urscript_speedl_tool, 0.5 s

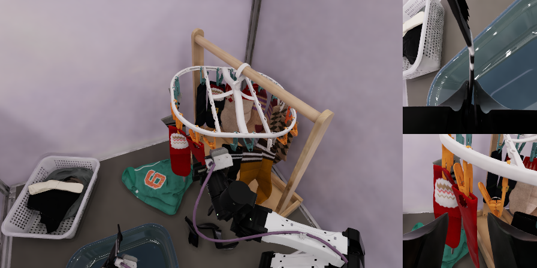R -1 608 463, -31 -19 93, 95 -1 31, 50. L -301 886 247, -10 28 95, 82 57 -8, 4. Camera 1013, -1 74 67, 100 1 0

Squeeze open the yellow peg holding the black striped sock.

speedl(in_tool([0.000, 0.000, 0.000, 0.00, 0.00, 0.00]), a=5) # right
rq_move(108) # right
speedl(in_tool([-0.022, 0.094, 0.032, -0.26, -0.29, 0.35]), a=5) # left
rq_move(255) # left
